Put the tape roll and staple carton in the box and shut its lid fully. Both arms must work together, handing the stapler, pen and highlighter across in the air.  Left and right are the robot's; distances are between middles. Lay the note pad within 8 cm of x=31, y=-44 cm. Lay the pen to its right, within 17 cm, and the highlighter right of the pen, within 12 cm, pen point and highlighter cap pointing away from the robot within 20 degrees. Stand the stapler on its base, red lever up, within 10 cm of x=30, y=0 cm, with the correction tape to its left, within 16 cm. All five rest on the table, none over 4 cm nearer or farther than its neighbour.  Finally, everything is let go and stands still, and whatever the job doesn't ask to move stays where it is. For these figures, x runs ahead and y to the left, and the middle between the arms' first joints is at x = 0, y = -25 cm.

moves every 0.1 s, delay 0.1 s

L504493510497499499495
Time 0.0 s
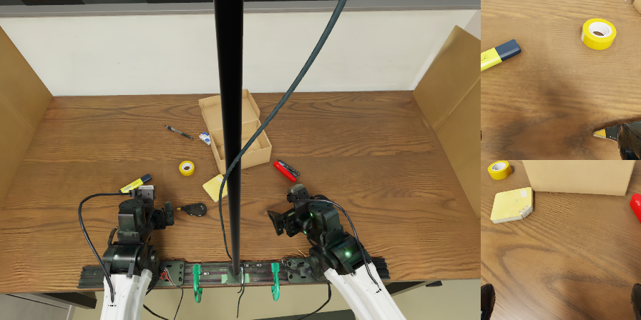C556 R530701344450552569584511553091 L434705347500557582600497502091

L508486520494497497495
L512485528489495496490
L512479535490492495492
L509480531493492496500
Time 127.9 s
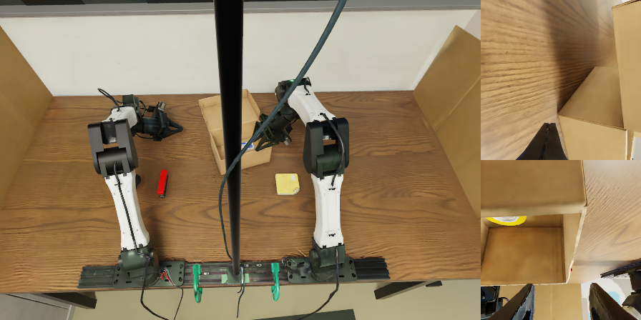C556 R511698396439576477533498406036 L447711428584544530548412496000

L529484523498502481500
L527487520497503482500
L525490515495503483500
L520490509495503487500
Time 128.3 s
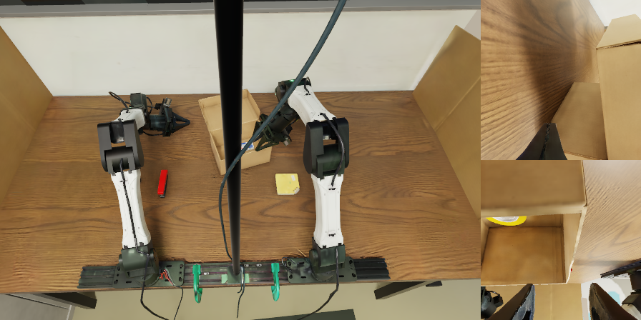C556 R511698396439576477533498406036 L452711435589533531536407496000

L517491507495503488500
L515490508497503490500
L514491507498503491500
L513492507498503491500
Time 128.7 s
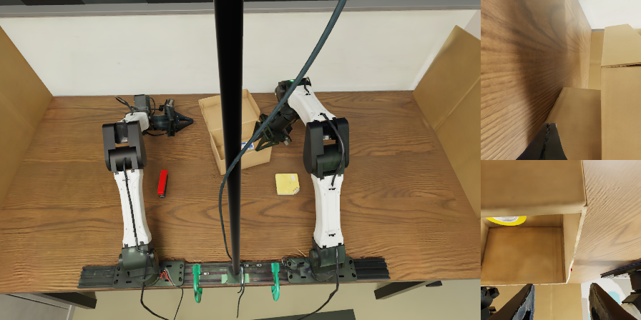C556 R511698396439576477533498406036 L455712437592526530527404501000

L512492507498502491500
L511493505497502492500
L510495503495503492500
L511500502494503492500
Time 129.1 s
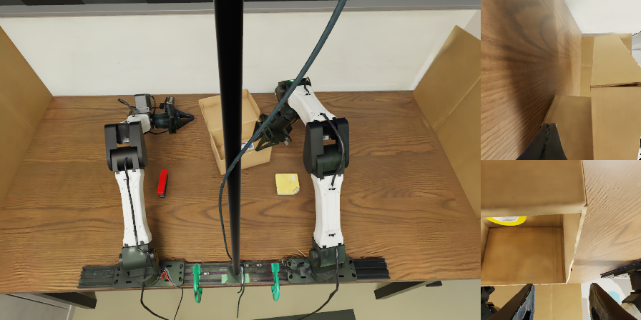C556 R511698396439576477533498406036 L455711441593520532521402501000

L510501501496503494500
L510497499497503496500
L510494498499504497500
L510494498501504498500
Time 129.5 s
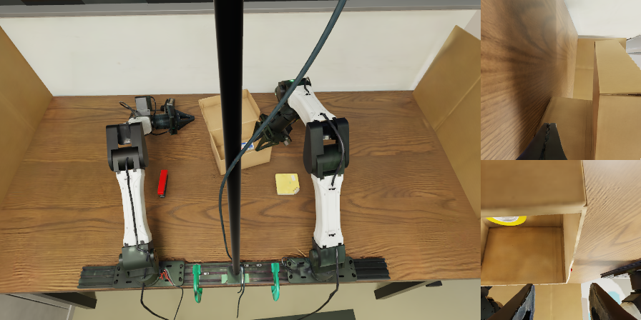C556 R511698396439576477533498406036 L455712442593518532517402506000

L510494498501504498500
L510494498501504498500
L509494499502503498500
L505494500502502499500
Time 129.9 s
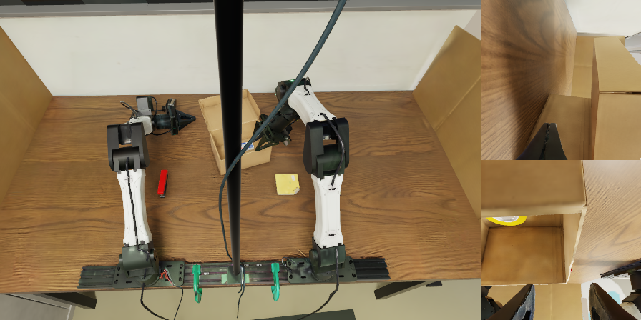C556 R511698396439576477533498406036 L457712441594517530516401506000

L502496501
L499497501
L499498502
hold
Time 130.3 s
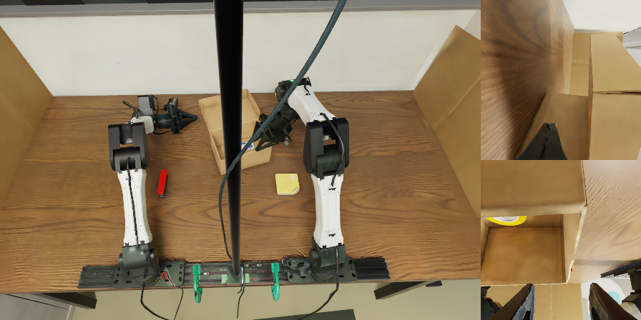C556 R511698396439576477533498406036 L458711441595516528515401505000

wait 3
R499502497501500501500
R499505494502499501500
R499515495
R499522497500499500500
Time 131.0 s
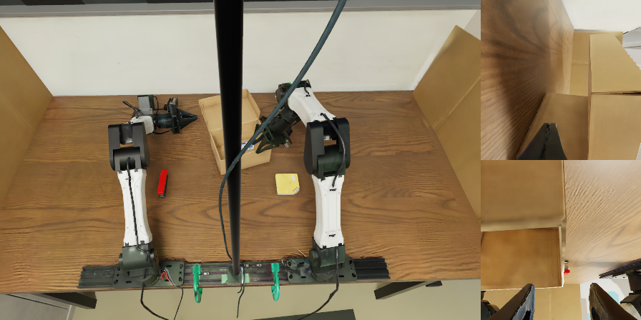C556 R511700394439576477533498406036 L458711441595516528515401505000

R498522498499499500495
R498520499499499500495
R498516500500499500490 L506501500499499501500
R498513499499499500490 L514501499498497502500
